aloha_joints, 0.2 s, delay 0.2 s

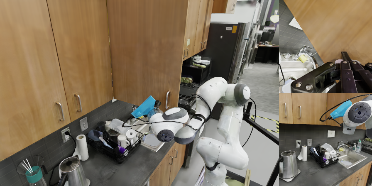R joints 90 -49 -32 -150 -102 62 -112, 428 51 551, 71 -70 -8, -49 -57 66, 0. Camera -61 814 1038, 54 -73 -42, -81 -59 0
[1.577, -0.855, -0.552, -2.625, -1.776, 1.089, -1.958, 0.00]

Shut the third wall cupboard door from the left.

[1.582, -0.852, -0.561, -2.617, -1.771, 1.097, -1.956, 0.00]
